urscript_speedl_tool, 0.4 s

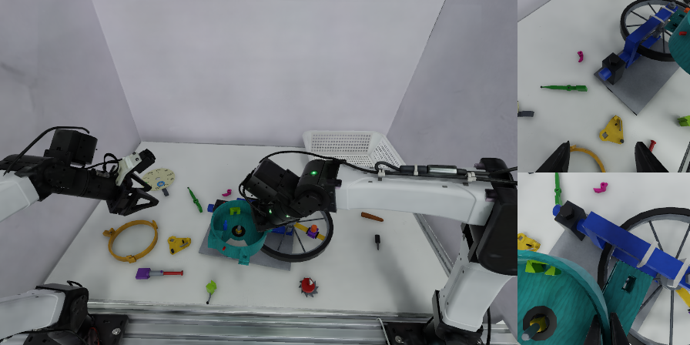R 24 489 389, -28 83 48, 92 9 38, 8. L -263 456 427, 60 68 42, 57 1 -82, 48. Camera 666, 2 66 75, 100 -2 0

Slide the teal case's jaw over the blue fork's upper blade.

speedl(in_tool([-0.003, 0.003, 0.002, -0.02, 0.00, 0.01]), a=5) # right
rq_move(255) # right
speedl(in_tool([0.000, 0.000, 0.000, 0.00, 0.00, 0.00]), a=5) # left
rq_move(126) # left
